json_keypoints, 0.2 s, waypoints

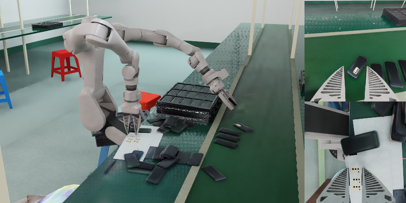R 300 -166 32, 0 0 -100, 100 3 0, 37. L 774 184 116, 69 -12 -71, -16 -99 1, 60. Camera 953 -1671 799, -32 88 -34, 94 34 0
{"right": {"points": [300.1, -166.4, 151.5, 271.2, -166.9, 31.6, 328.6, -165.5, 31.5]}, "left": {"points": [691.5, 198.1, 201.8, 767.8, 144.2, 116.5, 780.5, 223.4, 115.5]}}

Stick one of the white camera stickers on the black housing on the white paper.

{"right": {"points": [300.1, -166.6, 151.5, 271.1, -167.1, 31.6, 328.6, -165.6, 31.4]}, "left": {"points": [660.3, 266.4, 233.1, 739.3, 216.5, 147.8, 747.9, 296.3, 146.9]}}
